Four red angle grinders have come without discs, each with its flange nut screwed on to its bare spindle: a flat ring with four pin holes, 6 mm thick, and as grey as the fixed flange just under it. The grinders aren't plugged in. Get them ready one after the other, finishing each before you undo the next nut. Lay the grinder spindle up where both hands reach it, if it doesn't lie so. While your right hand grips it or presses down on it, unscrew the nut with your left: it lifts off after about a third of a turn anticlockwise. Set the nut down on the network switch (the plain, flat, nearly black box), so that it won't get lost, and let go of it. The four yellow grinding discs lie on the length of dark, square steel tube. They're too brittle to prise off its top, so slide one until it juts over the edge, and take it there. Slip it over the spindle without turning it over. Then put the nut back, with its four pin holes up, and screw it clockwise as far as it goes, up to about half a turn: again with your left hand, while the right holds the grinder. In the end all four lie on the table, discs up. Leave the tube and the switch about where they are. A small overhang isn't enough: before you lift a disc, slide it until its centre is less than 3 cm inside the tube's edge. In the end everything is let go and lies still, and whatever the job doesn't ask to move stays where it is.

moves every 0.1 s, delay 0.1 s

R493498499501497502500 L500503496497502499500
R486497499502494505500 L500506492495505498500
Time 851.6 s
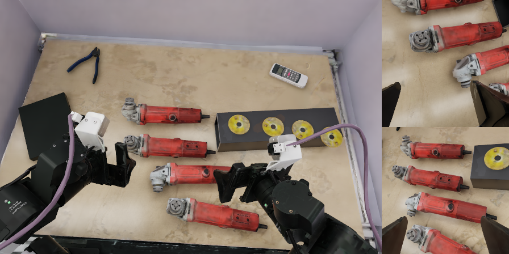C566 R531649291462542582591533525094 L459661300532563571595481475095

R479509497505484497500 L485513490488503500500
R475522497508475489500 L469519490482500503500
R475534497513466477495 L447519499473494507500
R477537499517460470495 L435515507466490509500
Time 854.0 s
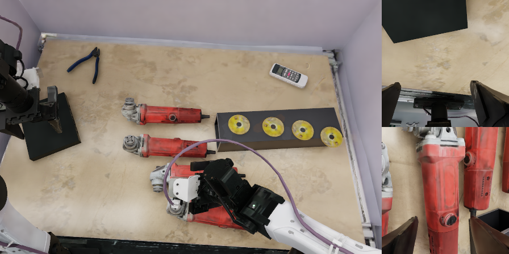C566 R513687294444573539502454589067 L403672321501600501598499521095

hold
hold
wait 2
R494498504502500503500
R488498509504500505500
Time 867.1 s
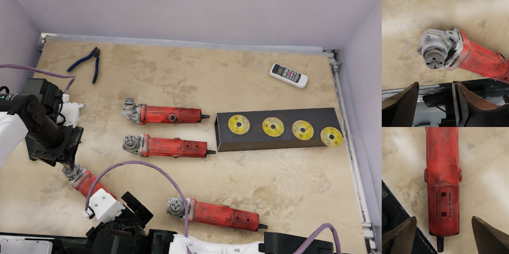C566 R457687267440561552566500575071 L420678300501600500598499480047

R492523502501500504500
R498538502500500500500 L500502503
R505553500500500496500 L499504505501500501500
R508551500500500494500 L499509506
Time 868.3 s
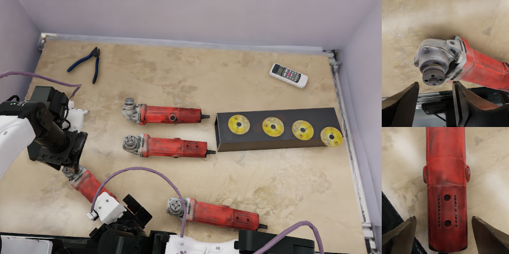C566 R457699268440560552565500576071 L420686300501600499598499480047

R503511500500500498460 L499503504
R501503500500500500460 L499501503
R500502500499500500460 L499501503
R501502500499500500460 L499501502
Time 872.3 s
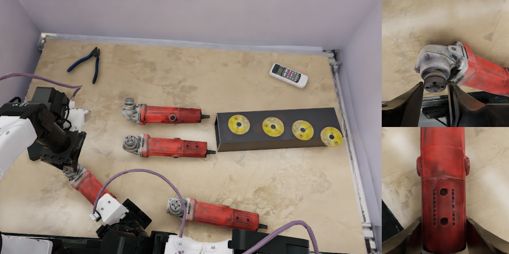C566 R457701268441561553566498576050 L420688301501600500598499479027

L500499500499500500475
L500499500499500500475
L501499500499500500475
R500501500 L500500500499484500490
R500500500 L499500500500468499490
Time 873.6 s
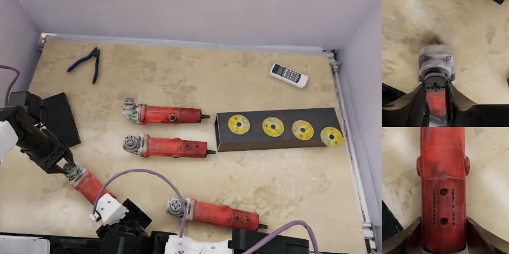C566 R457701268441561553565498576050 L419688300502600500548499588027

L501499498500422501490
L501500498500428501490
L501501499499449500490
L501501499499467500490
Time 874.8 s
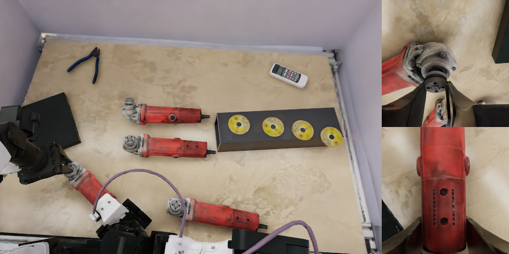C566 R457701268441561553565498576050 L419687299500600500467500595027

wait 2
L500497499
L501493497499501500490
L501490496
L501487495498501500490
R500500500500500500524 L496482509500505500490
R500500500500500500524 L491476521502509501490
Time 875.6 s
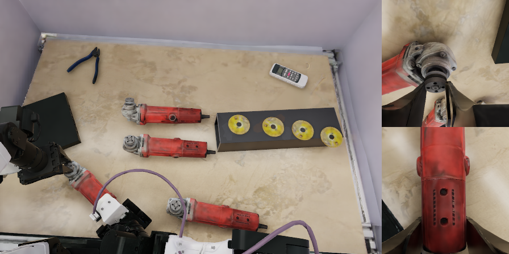C566 R457701268441561552565498576050 L419687299500600500467501594027

R500500500500500500523 L487481530502525501490
L485490535503540501490
R500500497 L484499530501552501490
R500500497 L484503528501559501490
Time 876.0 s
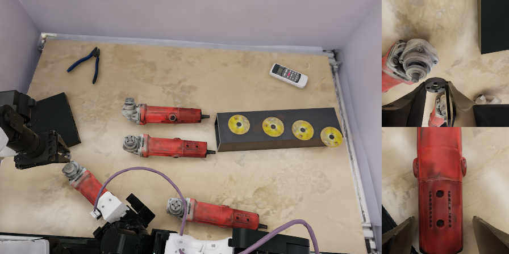C566 R457702269441562552566499575073 L417686308501600498491502600027

R505498498500500496500 L484501529502562501490
R511496498500500493500 L483500530503563501490
R506478499500500496500 L483500531503564501490
R497456499500500502500 L483501530503564501490
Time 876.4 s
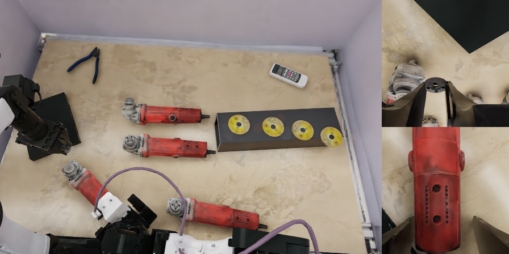C566 R461704268446566552565495575073 L413689316501600497543502590027

R494450500501500504500 L482502532503565501490
R496453500501501504500 L483503533504565501490
R502455500 L483507537505564502490
R507457500 L482511539505562502490
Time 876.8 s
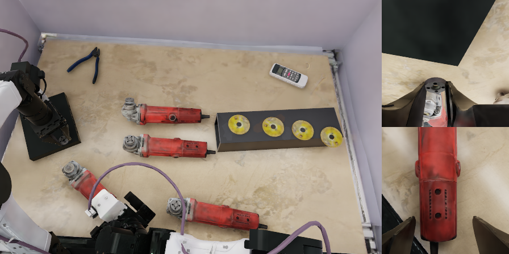C566 R460693268445566552565495576073 L408694326501600498588500548027

R525450507502501499500 L486514529504546501490
R539441514504502500500 L490516519502531501490
R558445521508502496500 L494510509502518501490
R572458526511501491500 L496504506502512501490
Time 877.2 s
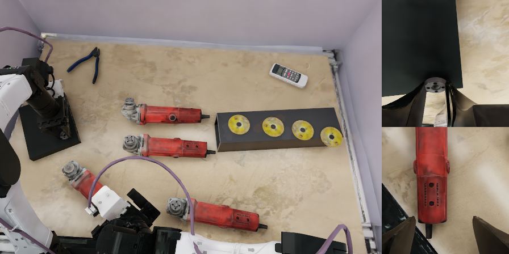C566 R467679270444564553566496575073 L406700331501600499597499523027

R582479528515501484500 L498500505501508500490
R586491529517500479500 L499499503500507500490
R586496529518500477500 L499498503500505500490
R585495530519500477500 L499498503500505500490
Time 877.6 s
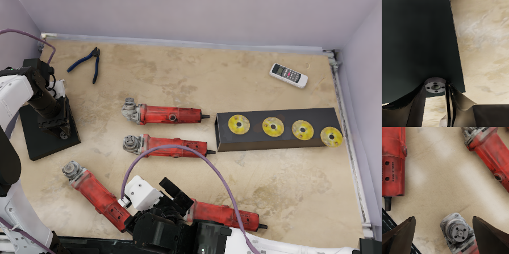C566 R490674276454565560565479573073 L406701331501600500598499521027

R584494530520499477494 L499498503500505500490
R584495529520499477494 L499498503500505500490
R583495528519498477491 L499498503500504500490
R581496528519498477495 L499498503500503501490
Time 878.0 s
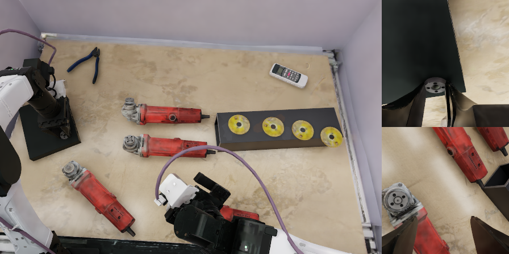C566 R518673284467563570558455568065 L406701331501600499598499517027

R578497527519497478492 L499498503
R576498527518495478495 L499498503
R572497526518494478494 L499498502
R566496526518491479500 L500498502
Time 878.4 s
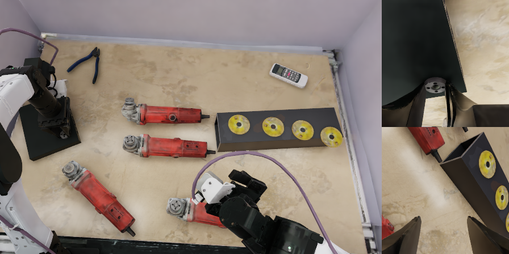C566 R543673291479556580550436558057 L405701332501600499599499516027

R557495524518489479500 L500498501
R550493525518488480500 L500498501
R543488526519487481500 L500498501
R538483527521487482500 L500498501
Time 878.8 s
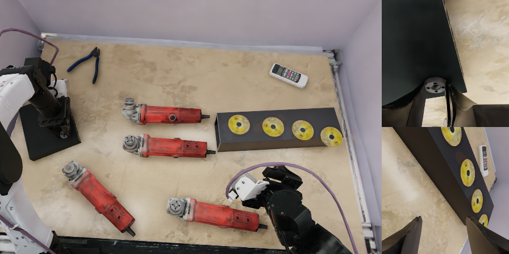C566 R563672296488548587539422549056 L405701332501600499599500515027

R535480528522487482500 L500498501
R533476528524487481500 L500498501
R534472529526488479500 L500498501
R536468529528489477500 L500498501
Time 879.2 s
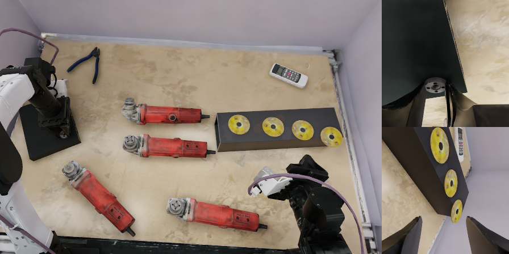C566 R583671302499536593524410535056 L405701332500600499599500515027

R538477526524491476500 L500498501
R539485523520492475500
R532489519517492478500
R525486518518492479500
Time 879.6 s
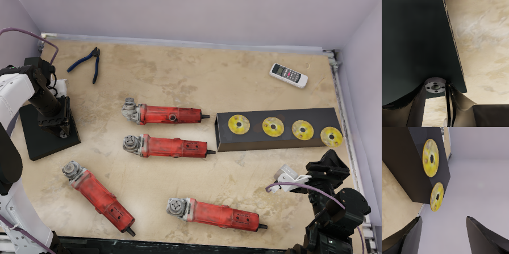C566 R598675306506531595512405530056 L405701332500600499599500516027

R519486517517492482500
R518488517515493484500
R520497515511496488500
R523505513507498490500
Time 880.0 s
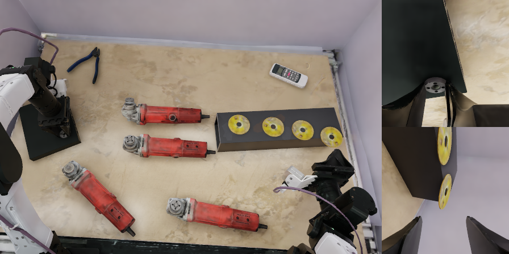C566 R606684309505530595506405530056 L405701332500600499599500516027

R516502518506497492500
R512498523506496493500
R506483527509495493500
R502478524509495493500
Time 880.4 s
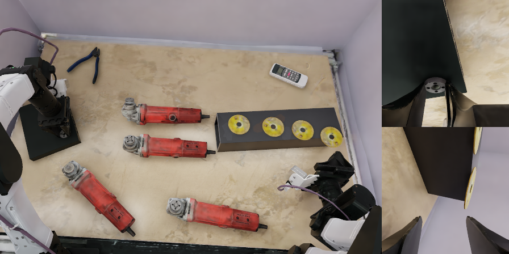C566 R612691312506533594507406533056 L405701332500600499599500516027

R496479516508495494500
R494484511506496495500
R495487508505497496500
R496488507505497497500
